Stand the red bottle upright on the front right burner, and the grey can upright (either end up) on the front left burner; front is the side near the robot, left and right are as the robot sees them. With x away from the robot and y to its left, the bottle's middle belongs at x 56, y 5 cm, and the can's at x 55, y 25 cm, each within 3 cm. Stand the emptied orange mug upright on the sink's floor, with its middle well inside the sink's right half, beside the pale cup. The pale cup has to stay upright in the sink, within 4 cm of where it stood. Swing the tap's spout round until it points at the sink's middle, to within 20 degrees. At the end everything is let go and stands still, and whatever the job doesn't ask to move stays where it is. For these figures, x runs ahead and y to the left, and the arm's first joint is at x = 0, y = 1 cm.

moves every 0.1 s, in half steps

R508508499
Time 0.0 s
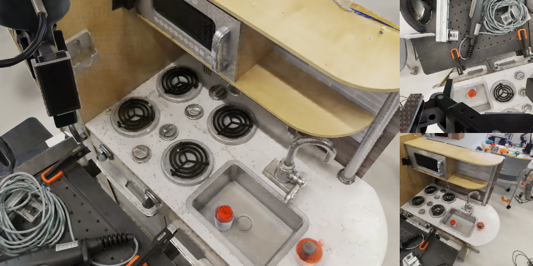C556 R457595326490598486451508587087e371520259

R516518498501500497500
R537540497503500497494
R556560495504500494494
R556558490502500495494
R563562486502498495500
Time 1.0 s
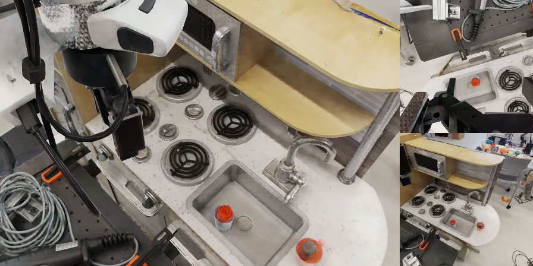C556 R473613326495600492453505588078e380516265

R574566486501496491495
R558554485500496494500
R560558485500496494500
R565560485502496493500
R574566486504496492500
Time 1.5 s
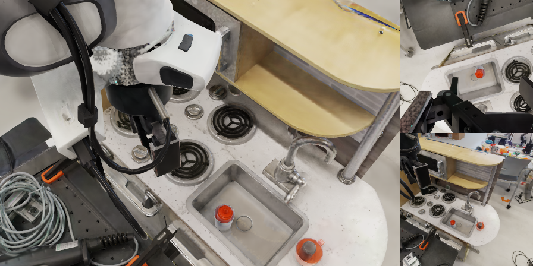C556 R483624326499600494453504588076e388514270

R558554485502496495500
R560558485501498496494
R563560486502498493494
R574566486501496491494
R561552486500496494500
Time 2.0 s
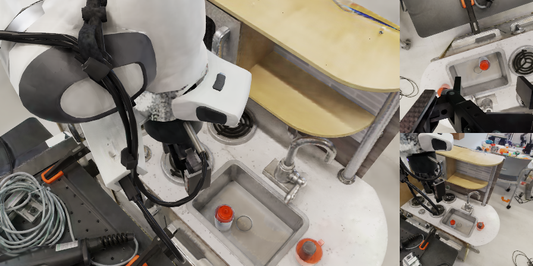C556 R493635325502600498454503589069e398513276

R563556486500496494500
R568558488502496493500
R579562489501496491500
R568548488500496494500
R571554491501498496494
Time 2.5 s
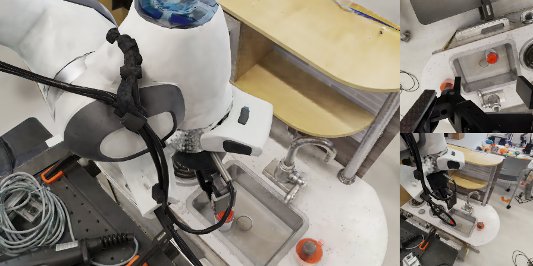C556 R502646323506600499453504588069e409514282

R575556494502498495494
R583564495504498494494
R566552495505498496500
R569556496505498496500
R573560497504500494500
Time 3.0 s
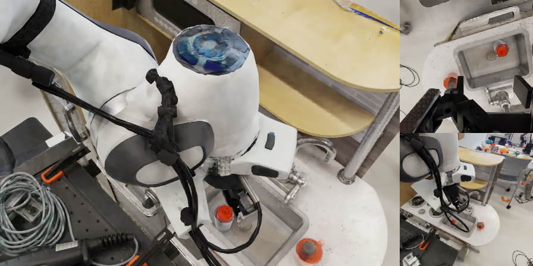C556 R512656322509600501453504588064e421518289

R580564499506500494500
R567552497504500494500
R569558496505498496494
R572560499506498494494
R579566501508498493494
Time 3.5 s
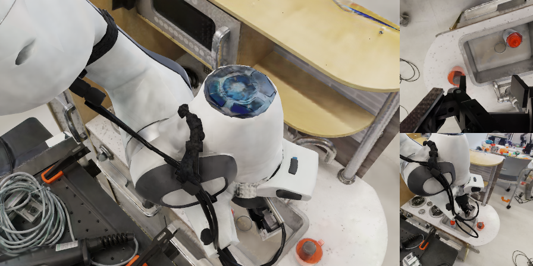C556 R522666321513599503453503588058e433524294

R565554504507500495500
R567560503507500495500
R572562506506500494500
R579566506508498493500
R565554504506498494500
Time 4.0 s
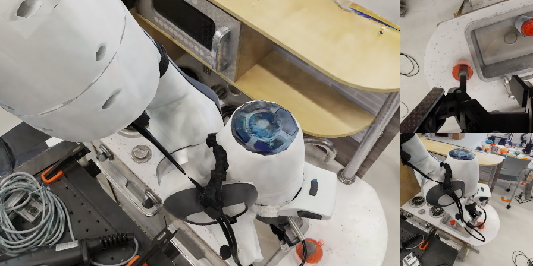C556 R532677320516599506453503588057e445532297

R567558503507500495494
R572560504508500493494
R576562504508500493494
R566554506508500493500
R561550504507500495500
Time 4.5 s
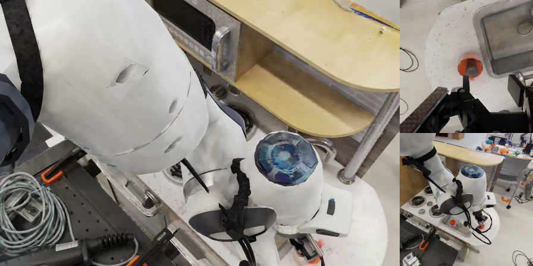C556 R542688319519598508453502588051e456541296

R555544506507500495500
R551536507507498495500
R547530506506498494500
R541524507507500495500
R536520506505500496500
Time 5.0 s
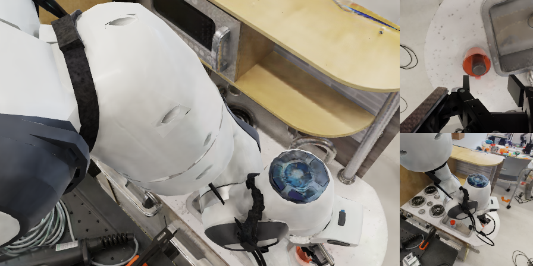C556 R547694319520597509453501588051e461548296

R528512507505500496500
R526510508505500496500
R525510506505498496500
R525512504505498496500
R529514502505500496500
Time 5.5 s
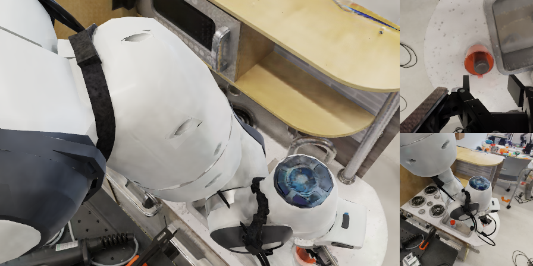C556 R550696319521597510453501588051e463551295

R525512504
R521508505
R517504507
R515500505
R515498505
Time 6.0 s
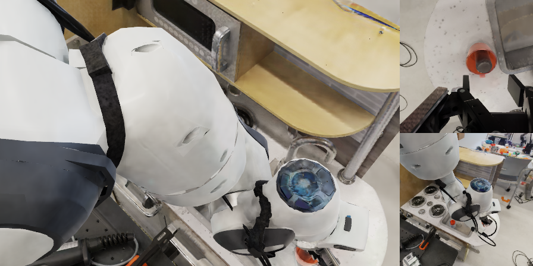C556 R552698319522597511453501588051e464553295

R512498504
R507500502
hold
hold
hold
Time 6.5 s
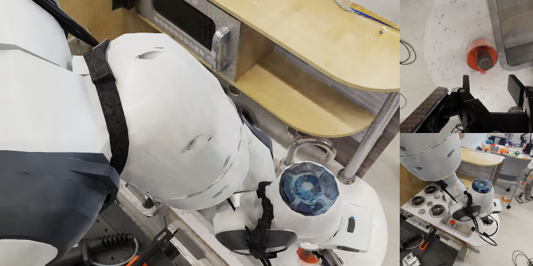C556 R553698320523597512453500588051e465554294

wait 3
R501508502
R503518503
R507540508
R511558513
R510554511
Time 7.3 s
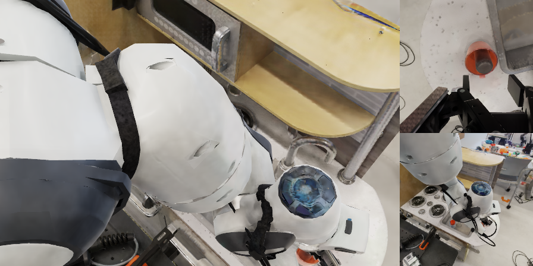C556 R553702321522597512453500588051e467557295

R513556512
R514550510
R514542510
R514536510
R510524509
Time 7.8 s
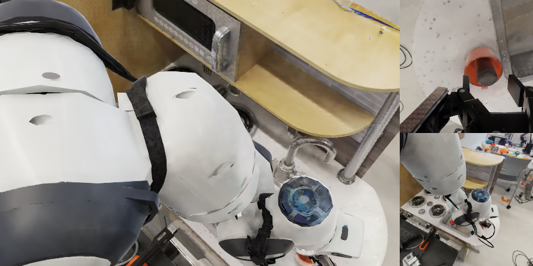C556 R554710322522597512454499589051e470564295

R510520509
R507518508
R506518506
R506520506
R506516506
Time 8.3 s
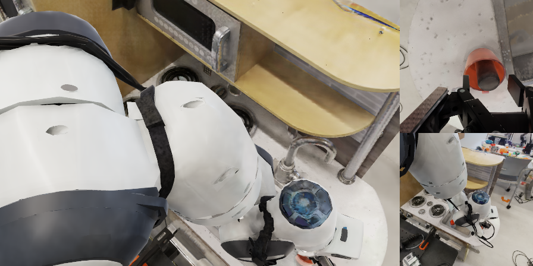C556 R556714322522597513454499589051e471568296

R506512506
R506510506
R504506505
R501504504
R501502504
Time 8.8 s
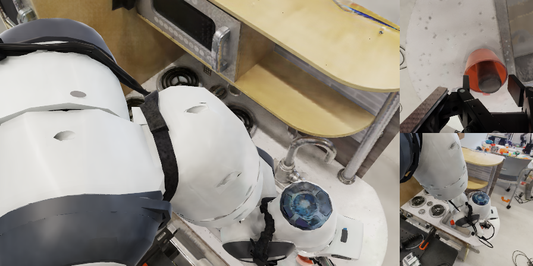C556 R556716323522597513454499589051e472569296

hold
hold
hold
hold
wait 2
R502502495
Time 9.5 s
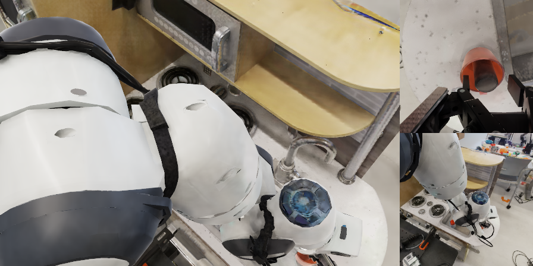C556 R556716324522597513453499588051e472570297

R502500493
R501500496
hold
hold
hold
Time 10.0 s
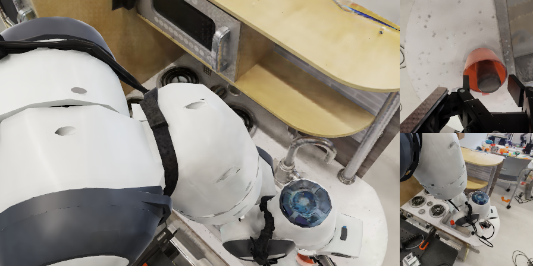C556 R556716323523597512453500588051e472570297

hold
hold
hold
hold
R499500498500498500460
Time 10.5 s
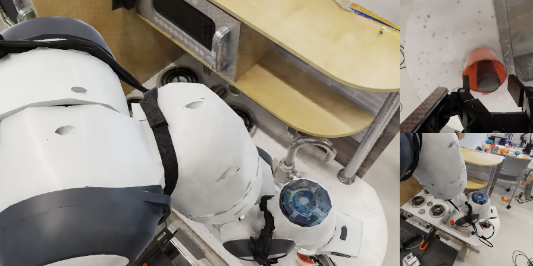C556 R556716323523597512453500588051e472570297

R499500498500498500460
R499500498500498500460
R499500498500500500463
R499500498500500500472
R499500498500500500472
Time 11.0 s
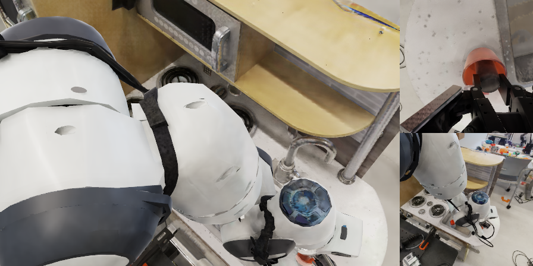C556 R556716323523597512453500588027e472570297

R499500498501500502472
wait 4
R499492503
R499484503
R497462503
R497438503
R497418503
R490404502
R480414499
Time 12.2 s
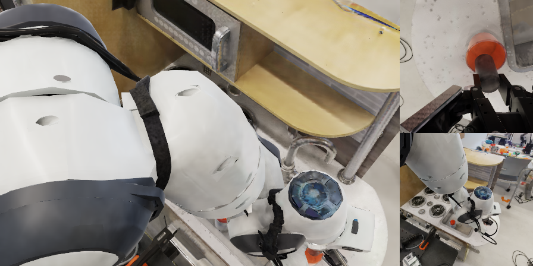C556 R560708324524596513453500588027e470565297

R473428495
R468452493
R468470493
R469482492
R474486492
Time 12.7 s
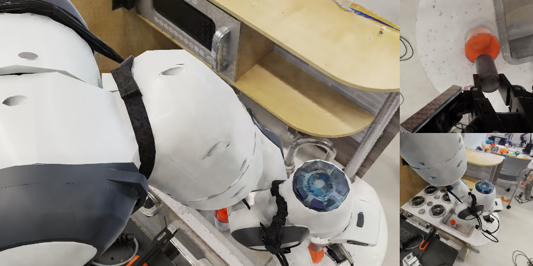C556 R559702324524596513453500588027e468560296

R476484494
R481482494
R486484497
R491488499
R496494499
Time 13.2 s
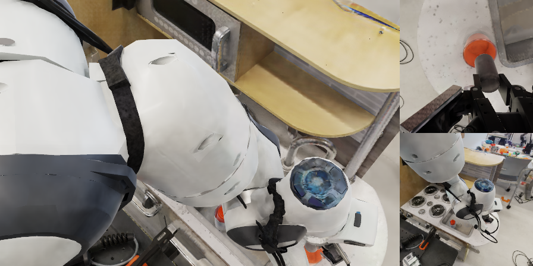C556 R556700323522597512453499588027e467557296

hold
R503506501
R505506502
R505506502
R505506502
R505506502
R505506502
R505506502
R505506502
R496506508499496498490
R485506512499492498490
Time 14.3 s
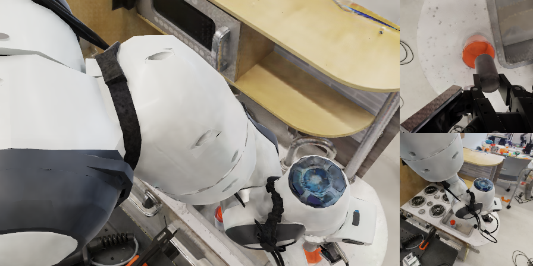C556 R555700323521597512452500588027e466556296

R458504526501482497490
R434502536501474497490
R436498534501476497490
R426490537503472497490
R420480537503468497490
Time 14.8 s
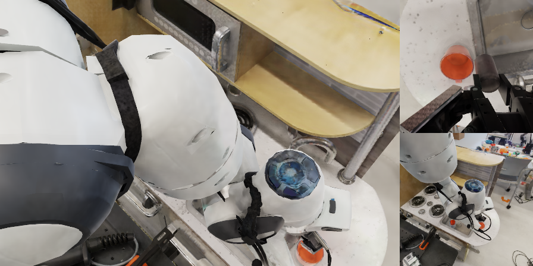C556 R546703329520597514442500582027e466556297

R411474541503464497490
R429470528504472499490
R427470526502472499490
R424470530501470497490
R414472539503466497490
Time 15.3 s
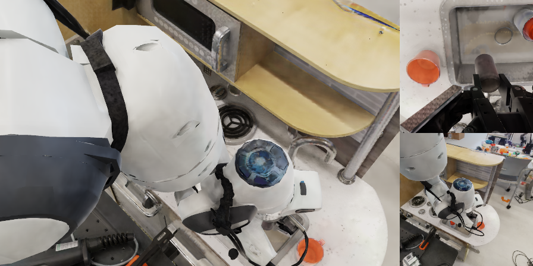C556 R534703337517597517430500571027e464553297

R408474550503464497490
R407474555503462497490
R411474553503462497490
R416474556503462497490
R419476559501462496490
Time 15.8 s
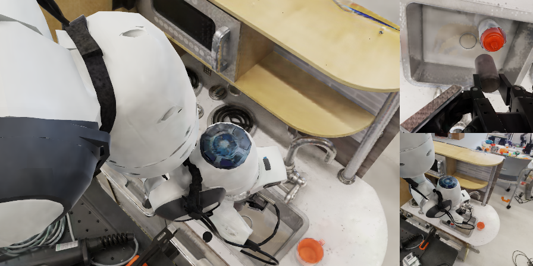C556 R518703348512597521416498555027e462550298

R421476563501462496490
R442476544501470496490
R442474544502470495490
R440476547502468495490
R432476552502466495490
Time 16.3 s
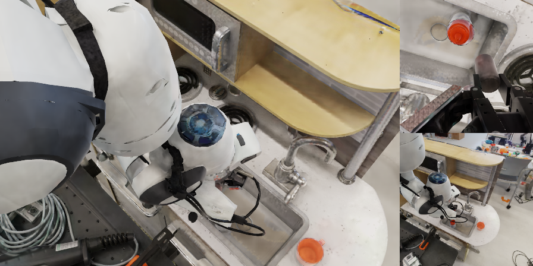C556 R507704358508597523408499539027e460550302

R447476541502474495490
R444476546503472497490
R441476549503470497490
R433476556503466497490
R447478541503472497490
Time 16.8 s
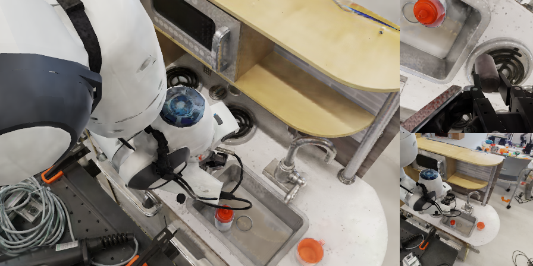C556 R498704367505597524403498526027e458549306

R444480544501472497490
R440480547501468497490
R433482556501464497490
R445482543501472497490
R444484546501472497490
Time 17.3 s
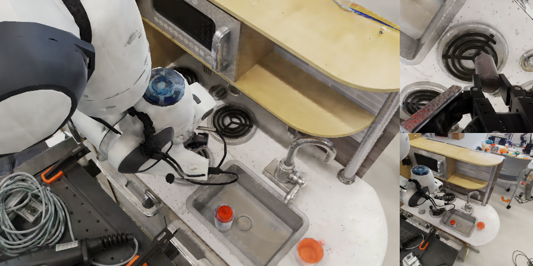C556 R487703377501597525400499510027e456549311

R444488550501468497490
R438490558502464499490
R436492570502462499490
R439494579502462499490
R444498586502462499490
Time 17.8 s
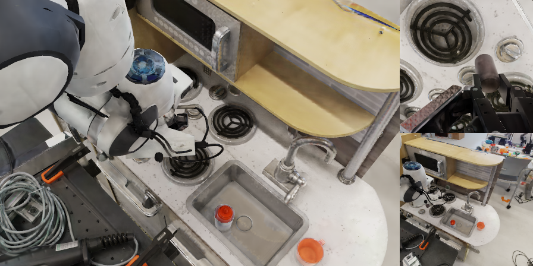C556 R474703388497597525401500489027e453549317

R465500568502472499490
R466504570503472501490
R465508574503470501490
R456510584504464501490
R468510571504472501490
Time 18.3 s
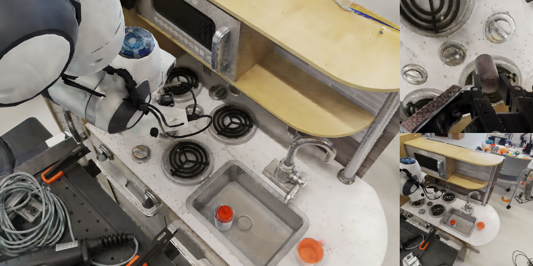C556 R466703399493597523404500473027e450551322

R465512574504472501490
R465514574504472501490
R462514577504472501490
R471512566505478502490
R477516559503482503490
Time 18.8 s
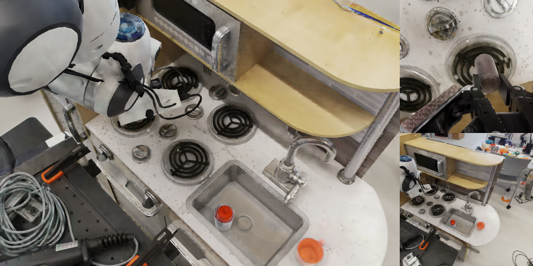C556 R458705409490597522408500460027e449555328

R482518551503484503490
R485518546504486501490
R486518543505486502490
R488514538505488502490
R494514532504490501490
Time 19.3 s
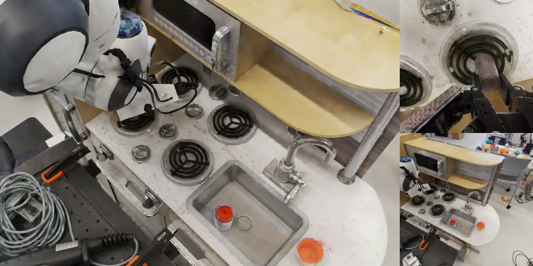C556 R455709414489597521410500455027e449559331

R498514529504492501490
R496514525503494501490
R498516524503494501490
R501514521503494501490
R504514518
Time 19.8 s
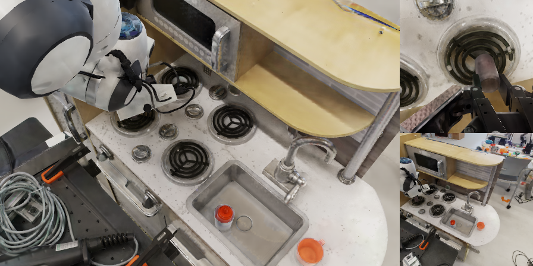C556 R454711416488597521411499455027e449562332

R505510515
R505506515504496499490
R505502515504496499490
R505502515504496499490
R505502513
R505502513
R505502513
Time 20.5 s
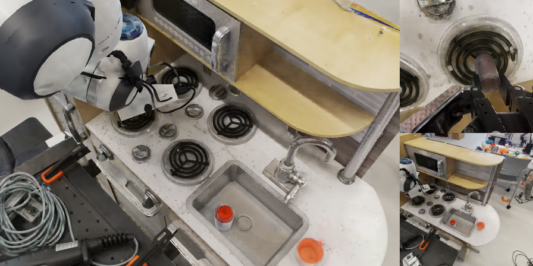C556 R455712417488597522411500454027e449563333

R504502511
R501502508
R499502504
hold
hold
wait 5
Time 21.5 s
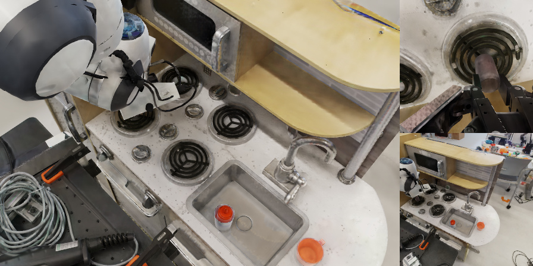C556 R455712418489597522412501453027e449564333

hold
hold
R497502499501500502522
R497502499501500502522
R497502499501500502522
R498500501501500502517
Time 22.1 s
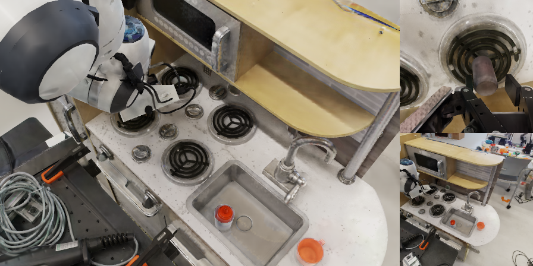C556 R454713417488597523412500453047e450565333

R503492503500500500505
R506486504
R507484502
R503486497
R500490494
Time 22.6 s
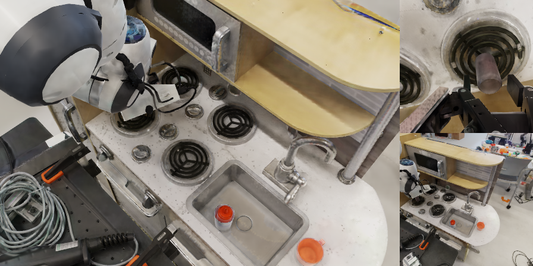C556 R455713419488596524412500453050e450565333

R499490492
R499490492
R499492492
R500482487
R500474483
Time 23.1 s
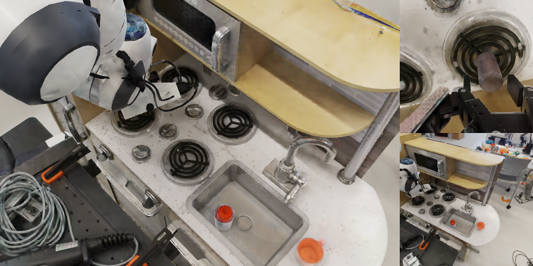C556 R456712419488597523412500453050e450564332

R509460467498508501500
R518450451498514501500
R532454431496524501500
R540460417496532501500
R534470424496532501500
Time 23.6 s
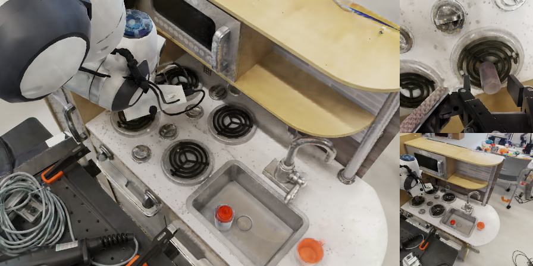C556 R461706412489597523409499460050e450557328

R538482423498536501505
R542490423499540498505
R542494427499540498505
R545496424499542498500
R549494423499544498500
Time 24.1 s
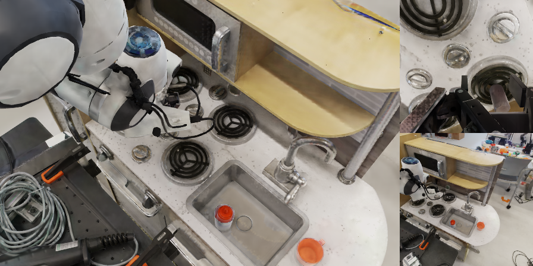C556 R470704398493597522402498482055e451552322

R546492428499540498500
R549492425499542498500
R551490424499544498500
R550490431499540498500
R551492429499542498500
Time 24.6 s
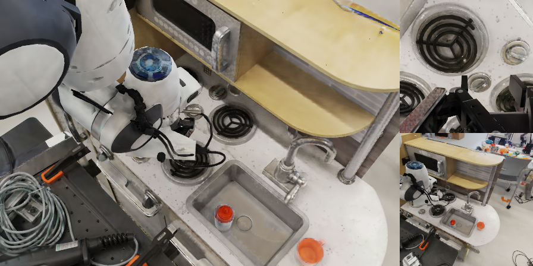C556 R479704384498598521400497505055e452549318

R555492427499544496500
R550494433499540496500
R551494430499542496500
R553494430501544497500
R551494435501540497500
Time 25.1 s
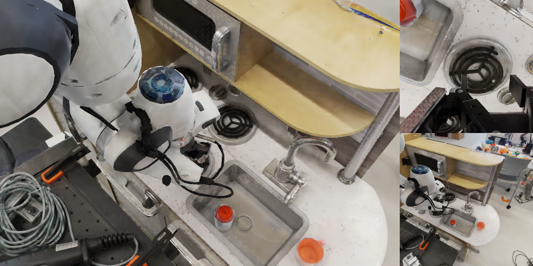C556 R488704372502598519404497527055e453548315

R554494432501540496500
R557496428499542496500
R553494434499540496500
R555494433499542496500
R553494436499542496500
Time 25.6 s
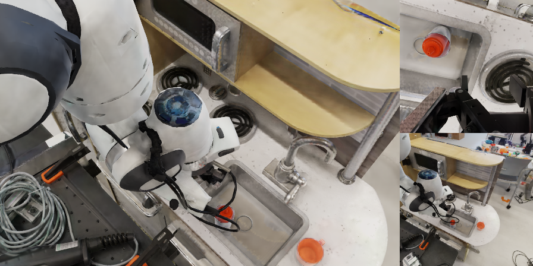C556 R499705358507599516414498550055e454547311

R552494439499538496500
R538494457501528496500
R534494464501524496500
R530494470501524496500
R530494472501522496500
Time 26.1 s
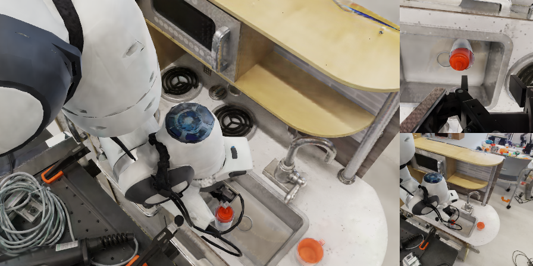C556 R504705350509599513422498562055e455547309

R529494475501520496500
R529494479501518496500
R526494482501516496500
R526494484501514496500
R525496487501514496500
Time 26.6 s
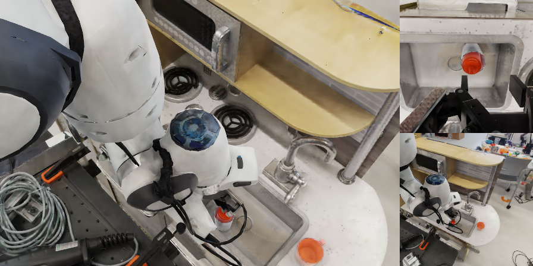C556 R507705345510599512428499569055e456547308

R527496486501514496500
R524496489501512496500
R521496494501510496500
R518496498501508496500
R518496502501506496500
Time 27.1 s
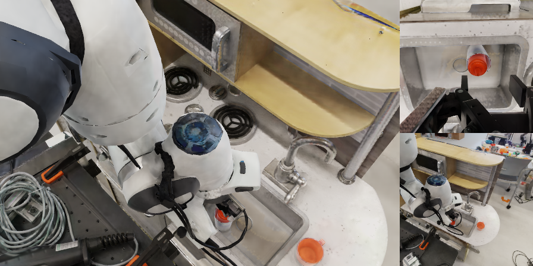C556 R508705343510599512430499571055e456547307

R518496502501506496500
R518496502501504496500
R516496503
R511498502
R506500504
